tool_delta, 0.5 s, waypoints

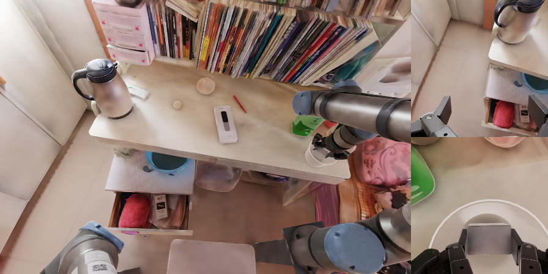R 551 723 380, 15 97 19, 77 1 -64, 48. L -454 355 246, -6 88 47, 98 -2 18, 88. Camera 770, 6 86 51, 100 -7 0

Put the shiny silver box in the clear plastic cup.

R498500504500500500515
